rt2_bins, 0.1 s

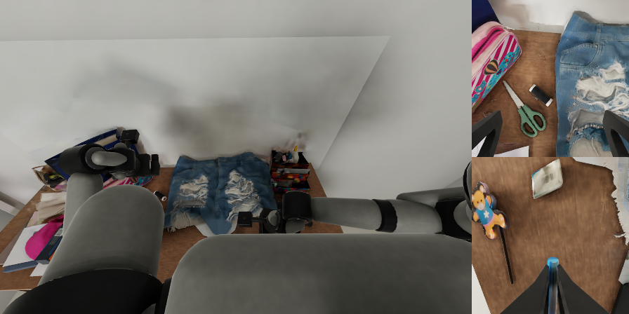R 267 -33 78, 4 19 -98, 99 -13 2, 6. L 433 375 236, 58 8 -81, 13 -99 -1, 89. Base. Camera 62 60 674, 69 0 -72, 0 -100 -1

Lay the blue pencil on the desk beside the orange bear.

0 117 126 123 123 131 135 255 128 128 128 128 128 128 3 128 128 128
